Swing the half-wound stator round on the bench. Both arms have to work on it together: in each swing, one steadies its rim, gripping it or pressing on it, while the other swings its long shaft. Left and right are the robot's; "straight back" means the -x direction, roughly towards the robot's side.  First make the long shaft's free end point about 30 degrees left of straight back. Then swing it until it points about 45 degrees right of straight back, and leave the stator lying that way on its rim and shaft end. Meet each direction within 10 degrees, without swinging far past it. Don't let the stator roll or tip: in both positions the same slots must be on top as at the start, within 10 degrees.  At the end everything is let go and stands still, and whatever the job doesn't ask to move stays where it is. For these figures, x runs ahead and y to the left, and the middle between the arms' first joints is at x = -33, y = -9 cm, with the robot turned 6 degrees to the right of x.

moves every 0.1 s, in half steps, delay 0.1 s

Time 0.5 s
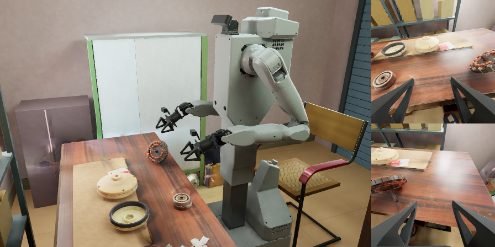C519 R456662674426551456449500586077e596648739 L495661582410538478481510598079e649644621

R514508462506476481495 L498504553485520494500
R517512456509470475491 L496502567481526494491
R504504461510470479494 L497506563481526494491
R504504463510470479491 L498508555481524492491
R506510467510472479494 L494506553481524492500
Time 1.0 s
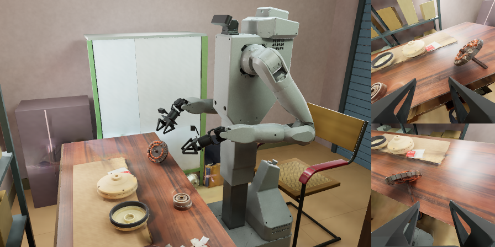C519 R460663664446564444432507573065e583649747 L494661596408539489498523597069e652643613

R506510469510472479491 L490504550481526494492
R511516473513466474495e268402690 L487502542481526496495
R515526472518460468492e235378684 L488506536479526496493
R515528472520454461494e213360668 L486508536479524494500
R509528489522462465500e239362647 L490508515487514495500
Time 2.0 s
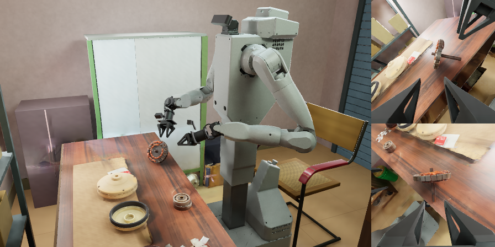C519 R467664647484574434415523547042e535634773 L490661615411544512533544583049e646644591

R485532530524468467500e314358542 L488512503489514495500
R484528532523472469500e333368531 L488508497490510497500
R482526532523472469494e341372520 L488510497490510497500
R479524531521470469494e348376511 L488514499488512497500
R477520531519476476500e366384509 L489512493490510497496
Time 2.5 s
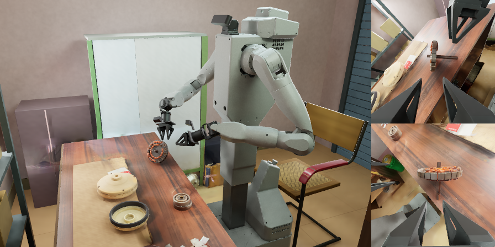C519 R469667646501579438412530536034e516623777 L488662618414547518543549576045e641644584

R475516531516482480500e392402506 L493508489494504499496
R473512531514488484500e414418508 L497504490
R471508530511492489500e438436507 L499506492
R471504526507496495500e459454507 L499508494
R474500519e478474505 L497508494
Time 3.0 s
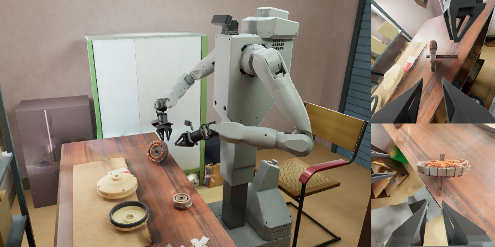C519 R468670648515582444412537530032e503612777 L487663618414548520545551573041e639644581

R483500510 L500506496
R499506506
R503508506
R503508506
R503508506
R500508504
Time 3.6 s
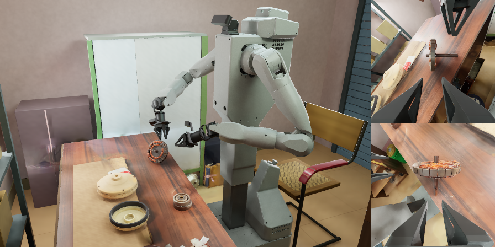C519 R466669649514582444411535530032e500609778 L487664617415549519546551573041e639644581

R500506504
hold
hold
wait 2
R502520486490504503500 L480510504
R503540471481508506500 L463520508
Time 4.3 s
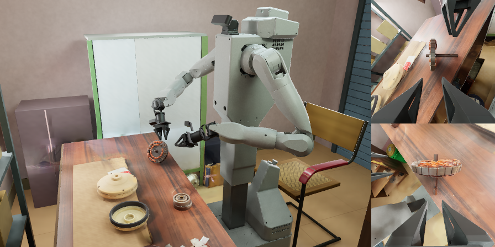C519 R465669648513580442412536530032e501610778 L486665618415549519546552572041e637645581

R508560469477510507500 L449524508
R512556468479510506500e517522494 L451518510
R511546473480508504500e511518495 L459516509
R502522484488504503500 L476508505
R492510483491504505500 L480506504
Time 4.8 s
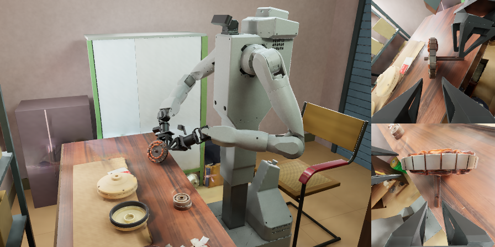C519 R469682642506571429412537530032e506615778 L477670619415549519546552572041e629648583

R496514482491504505500 L483508506
R500518482490504503500 L481506506
R505518487492504503500 L483504506
R501514490492504503500 L485504506
R501508490494502503500 L489504505
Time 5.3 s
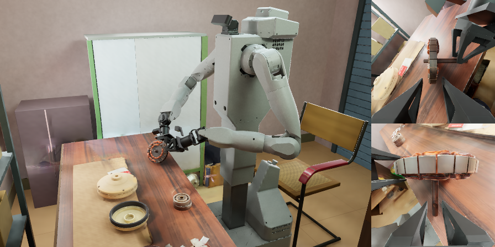C519 R467684639501565424412537530032e507617776 L473672620415549519546552572041e625650585

R499510492496502502500 L491504505
R501510490494502503500 L491502505
R503512488494502503500 L488504503
R503510492496502500494 L490502503502502500494
R502504496498500500494 L494498503502502500494
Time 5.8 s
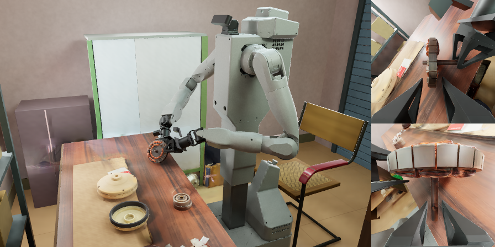C519 R467687637498561421412536530031e509619775 L471673621415549519546552572040e623650586

R498500498500500500488 L498498502502500500488
R498498498500500500488 L500498502500500500488
R498498498500500500488 L500498502500500500488
R498498496500500500491 L500500502502500500488
R498498498500500500494 L500500502502500500489
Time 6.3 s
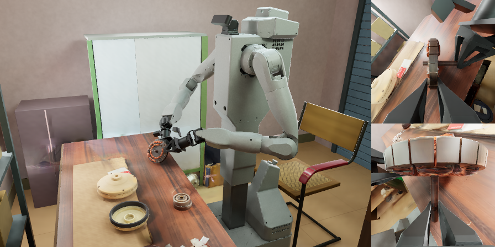C519 R468687637498561421412537530015e509620775 L471673621415549520547551572014e623651585

R498498498500500500495 L500498500500500500492
R500498498500500500504 L500498500500500500495
L500500500500500500495
L500500500500500500504
hold
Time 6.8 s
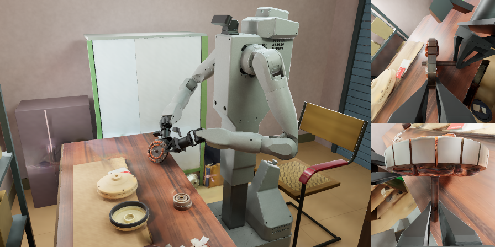C519 R468687637498561421412537530015e509620775 L471673621415549520547551572014e623651585

hold
hold
R502496496504506498500 L497498494506504497500
R505492493509510495500 L495496489509508495500
R513496488507522495500 L496496486509522495500
R518496484504530496500 L496496482504532498500
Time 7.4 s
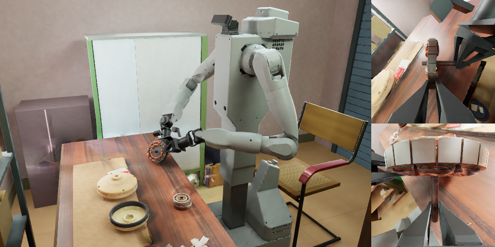C519 R468686636496565424414537536015e510621774 L470673620417550525550547572014e621650583

R524502481500534498500 L496498480500536498500
R526502479498534498500 L498502480498534498500
R524500477498534498500 L496502480498534498500
R522502479500534498500 L496502480500534498500
R522502477498534498500 L494500481500534500500
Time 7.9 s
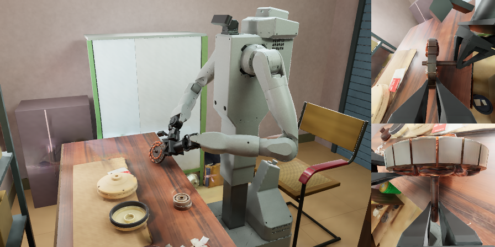C519 R472686631472566430431537562015e520630771 L469673615430550551572546552014e613645567

R519502476498532498500e557548467 L494500483498534500500
R519500474498532498500e558550461 L492502483498534498500
R519500472498534498500 L490500483498534498500
R517502472498534498500 L488500483500534500500
R513500472498534498500 L488500483500534500500
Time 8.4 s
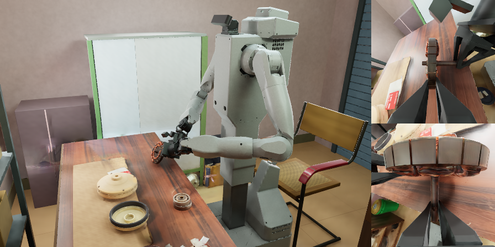C519 R475686626455566440450537578015e531640763 L467673612446550568583547531014e604642558

R513500470498534498500 L486498485500534500500
R508498469498532498500 L486498487498532498500
R507498477496520498500e555532453 L489498491498518500500
R504500481496516500500e559528457 L489498493498516502500
R507504487498518502500 L493504495500516502500
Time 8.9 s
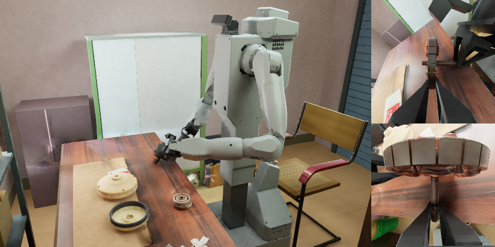C519 R476687621441565452470537588015e541648750 L465673609464551579588547510014e591639554

R508504483498520500500 L494498497500520502500
R504502485498514500500e551520458 L492498497500514500500
R503504488498512504500e561518457 L494500497500512504500
R507508487499514508500 L500502496499514508500
R509508489499514506500 L502502498501512508500
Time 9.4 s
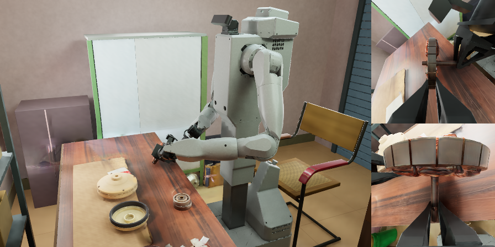C519 R476687618433563461481536591015e553653740 L464673608474549583587550498014e586638553

R503504494498506502500e536508478 L500500500500506504500
Re529504487
R506502497
hold
hold
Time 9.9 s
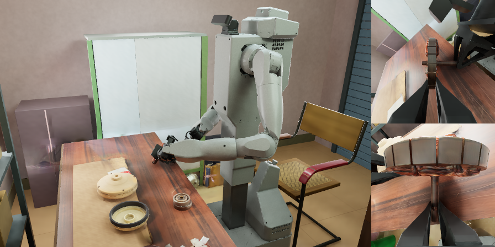C519 R476688617430562464484536592015e559654736 L464673607476549584585552495014e585638553

hold
R500496504499496494500 L498500502499496494500
R499492508499492488500 L496498502499490488500
R500494518499480488500e513494523 L503500506501478488500
R501498526501470494500e509490539 L509500509501470494500
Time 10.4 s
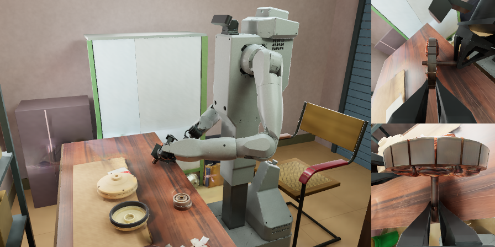C519 R476687618435564460482538591015e558654738 L463673608474551582588548498014e586638553

R505502528502466498500 L518506512502466496500
R503502530502466500500 L522506514502466498500
R497500530500466500500 L518506514502464498500
R495500531502466500500e461474561 L518506514502464498500
R494502531502466500500e458472555 L516506516502464498500
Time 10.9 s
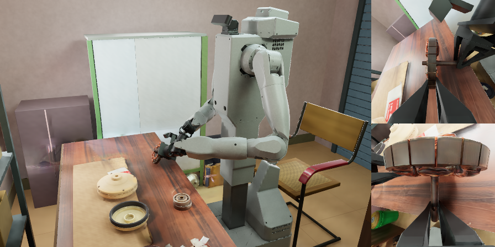C519 R475687624449565443457538582015e552649752 L466673611453551572585547523014e599641556

R491500527502466500500 L516504516502466498500
R489500527502466500500 L514504517502466498500
R487500526502466500500 L512504519504466498500
R485500526502466500500 L510502519504466498500
R483500526502466500500 L510502519502464498500
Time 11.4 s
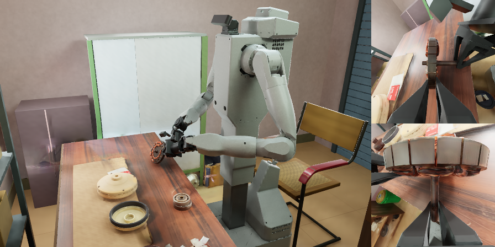C519 R473687630468565431435538566015e540642764 L468673614434551555575547547014e611644564

R481502524502466502500 L508502521502466498500
R481500524502466502500 L508502521504466500500
R478500523502466502500 L506502521504466500500
R476500521502466500500 L506502521504466498500
R476498519502466500500 L505502522504466498500
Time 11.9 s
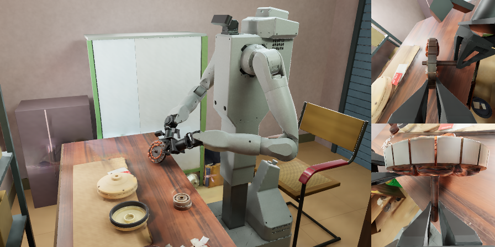C519 R469687635489564424418538543015e525633771 L470673618420550533557547567014e619649578

R474498517502468502500 L502502520504468498500
R481500512502480502500 L502500514502480500500
R483498510502484502500 L501500512502482500500
R487502508500482502500 L501502510500482500500
R487500508498480502500 L501504510500480500500
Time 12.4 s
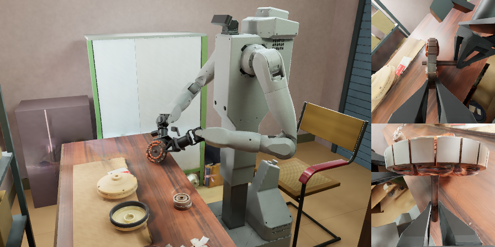C519 R466687638506564424411537525015e515627771 L470673621415550515541547578014e622652591

R487500508500486502500 L501502510500486498500
R487502508498488502500 L501504510496488498500
R489506507494486503500 L501506512494486501500
R491508507494488503500 L501504512494486503500
R494504505498494502500 L501502506498492500500
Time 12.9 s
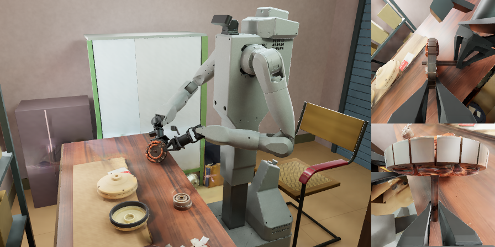C519 R463687639515561423408537511015e510624770 L470673623413549501530551581014e623653601

R498502502
hold
R498502502
R498504502
hold
R498502502500500500520 L500502500500500500530
R500500502500500500520 L500502500500500500530
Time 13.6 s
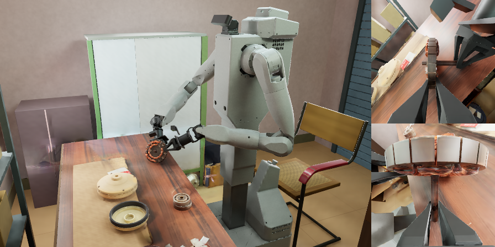C519 R463688639516561422407536509020e509624770 L470674624413549499528551581023e624653603

R498500500500500500514 L500500500500502500520
hold
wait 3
R499494506 L506496499
R497490512 L514492500
R494478531 L534482500
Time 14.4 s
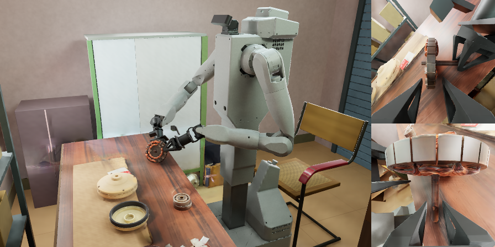C519 R463687639517561422407536509034e509623771 L470673624413549499528551581042e624653603

R491468543 L548478500
R488472540 L546486501e546488511
R488466550 L554476500e554484512
R498474532e505478528 L536480500e533488492
R502490518e506490513 L519492504e511492471
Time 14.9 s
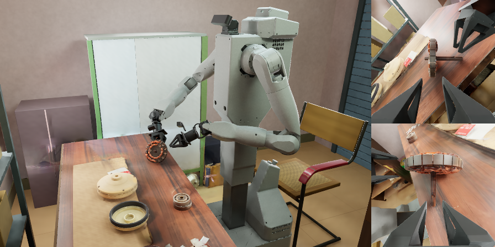C519 R461679648517560422407536508034e509618777 L480667624413549500528551581042e632651603

R501504506e504500502 Le493498459
R499478524 L527478493
R499478522 L528478497
R496488519 L520490502
R497500506 L504502502
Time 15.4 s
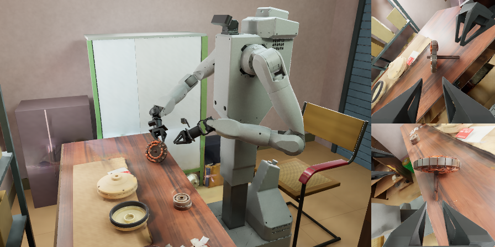C519 R461675652517560422407536508034e510614781 L484663624413549500528551581042e636649596

hold
hold
hold
hold
hold
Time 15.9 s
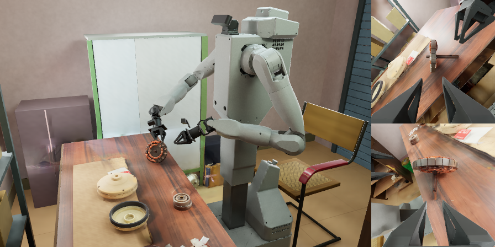C519 R460675652517561422407536508034e510614782 L485663624413549500529551581042e636649597

hold
hold
hold
hold
hold
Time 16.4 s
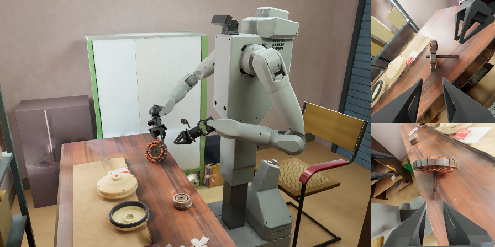C519 R460675652517561422407536508034e510614782 L485663624413549500529551581042e636649597

hold
hold
hold
hold
hold
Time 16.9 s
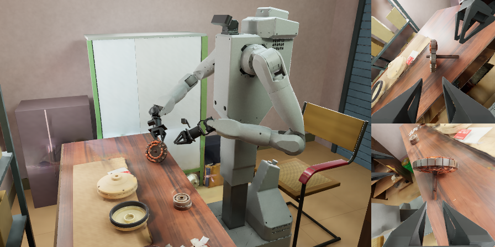C519 R460675652517561422407536508034e510614782 L485663624413549500529551581042e636649597

done
